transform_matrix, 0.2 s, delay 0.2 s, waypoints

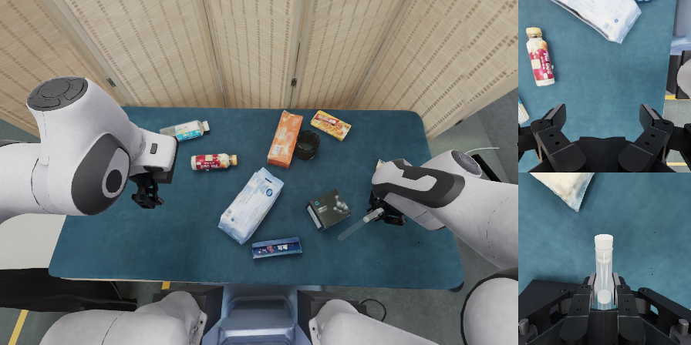R 333 -370 80, -12 19 -97, -82 -57 -1, 18. L 328 244 310, 0 -1 -100, -100 0 0, 85. Camera 135 -14 865, 39 3 -92, 5 -100 -2
right matrix: 0.561 -0.819 -0.124 0.333 -0.796 -0.574 0.193 -0.370 -0.229 -0.010 -0.973 0.080; gripper: 0.018
left matrix: -0.001 -1.000 -0.003 0.328 -1.000 0.001 -0.008 0.244 0.008 0.003 -1.000 0.310; gripper: 0.085

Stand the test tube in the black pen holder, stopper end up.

right matrix: 0.548 -0.827 -0.124 0.326 -0.807 -0.562 0.184 -0.366 -0.222 0.000 -0.975 0.119; gripper: 0.000
